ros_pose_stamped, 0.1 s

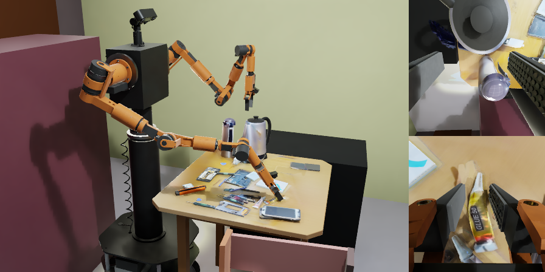R 719 -82 25, 45 31 -84, 56 -83 0, 30. L 458 385 283, 0 -2 -100, 0 -100 2, 73. Camera 938 -1679 890, -32 88 -34, 94 34 0
right_pose: {position: {x: 0.7186, y: -0.0824, z: 0.0247}, orientation: {x: -0.916, y: -0.283, z: -0.272, w: 0.084}}
right_gripper: {position: 0.0300}
left_pose: {position: {x: 0.4581, y: 0.3854, z: 0.2829}, orientation: {x: 1.000, y: -0.002, z: 0.001, w: 0.011}}
left_gripper: {position: 0.0726}

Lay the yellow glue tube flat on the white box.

right_pose: {position: {x: 0.7184, y: -0.0823, z: 0.0216}, orientation: {x: -0.916, y: -0.283, z: -0.273, w: 0.085}}
right_gripper: {position: 0.0320}
left_pose: {position: {x: 0.4581, y: 0.3853, z: 0.2829}, orientation: {x: 1.000, y: -0.003, z: 0.001, w: 0.011}}
